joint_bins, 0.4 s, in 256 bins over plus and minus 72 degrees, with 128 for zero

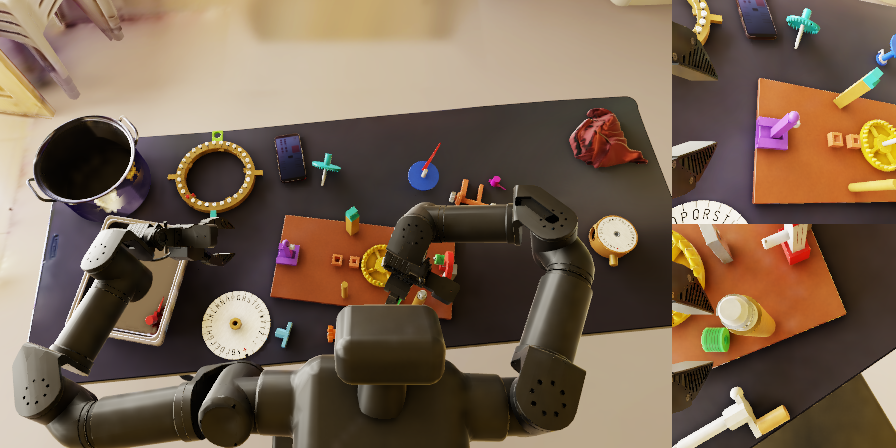R joints -89 -28 111 -104 49 -63 49, 293 -78 65, 1 0 -100, -87 50 0, 46. L joints 54 80 45 -114 15 3 -55, 400 344 183, 34 -44 -83, -93 -1 -37, 59. Camera -47 52 1351, 39 2 -92, 1 -100 -2

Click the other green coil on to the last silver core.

135 130 129 133 138 130 123 105 128 128 128 128 128 128 128 141
